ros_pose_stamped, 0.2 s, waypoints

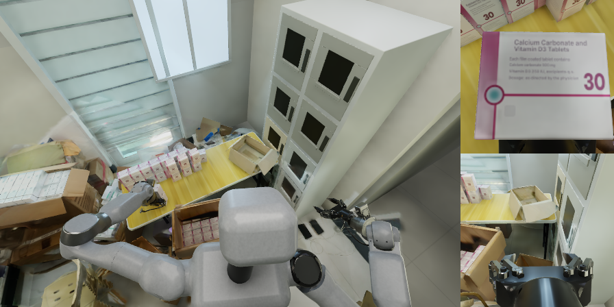R 300 -445 264, 74 32 -60, 40 -92 0, 88. L 476 428 20, 22 -4 -98, -10 -99 2, 41. Camera -119 21 1212, 63 -3 -77, -8 -100 -2
right_pose: {position: {x: 0.2997, y: -0.4445, z: 0.2635}, orientation: {x: -0.875, y: -0.182, z: -0.439, w: 0.089}}
right_gripper: {position: 0.0878}
left_pose: {position: {x: 0.4758, y: 0.4276, z: 0.0198}, orientation: {x: 0.993, y: -0.047, z: 0.109, w: 0.016}}
left_gripper: {position: 0.0409}

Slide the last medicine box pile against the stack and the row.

left_pose: {position: {x: 0.4996, y: 0.4430, z: 0.0225}, orientation: {x: 0.986, y: -0.131, z: 0.104, w: 0.012}}
left_gripper: {position: 0.0404}
